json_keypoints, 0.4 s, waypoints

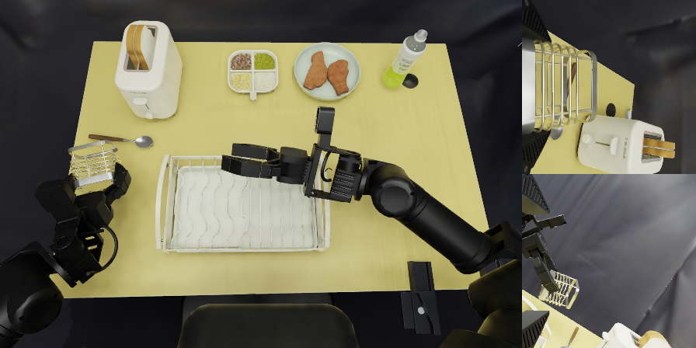R 397 77 267, 16 99 0, 57 -10 -82, 107. L 407 382 142, 81 25 -53, 27 -96 -4, 96. Camera 152 -2 870, 32 -1 -95, 0 -100 1
{"right": {"points": [377.2, -41.8, 266.9, 360.7, 82.8, 318.6, 433.2, 70.4, 214.5]}, "left": {"points": [309.9, 351.7, 205.9, 422.6, 325.6, 139.5, 391.0, 437.6, 144.1]}}

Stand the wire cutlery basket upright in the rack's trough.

{"right": {"points": [377.1, -41.7, 266.9, 360.6, 82.8, 318.8, 433.2, 70.4, 214.4]}, "left": {"points": [298.3, 333.0, 246.3, 401.7, 284.3, 193.8, 414.5, 357.8, 205.0]}}
